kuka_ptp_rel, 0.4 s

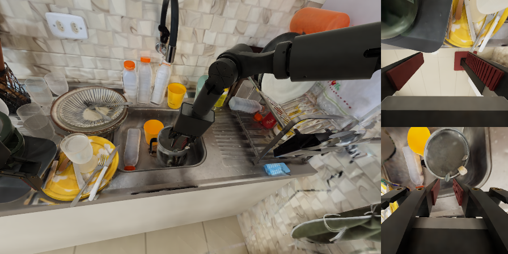R joints 16 96 115 41 -17 46 58, 514 41 207, 21 6 -98, -23 -97 -11, 31. L joints 50 72 -95 -113 -47 141 -49, 376 454 263, 0 -1 -100, -3 -100 1, 86. Camera 161 179 721, 62 -29 -73, -20 -96 21

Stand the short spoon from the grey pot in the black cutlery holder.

R: PTP_REL {A1 -5.68, A2 2.87, A3 -1.02, A4 -8.45, A5 -0.51, A6 3.76, A7 -1.29}
R: GRIP(31.8)
